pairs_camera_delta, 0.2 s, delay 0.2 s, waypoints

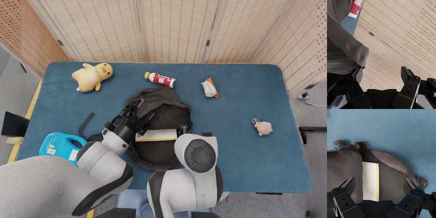R 76 139 707, -1 11 99, 4 99 -11, 85. L -69 -4 712, 59 -74 33, -47 -65 -60, 70. Camera 883, 0 -39 -92

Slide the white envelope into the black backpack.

R: position x=+65 y=-9 z=-34 rotation rx=-4.4 ry=-0.2 rz=-0.7 | L: position x=+0 y=-1 z=+0 rotation rx=-0.4 ry=+0.3 rz=+0.2 grip=+1
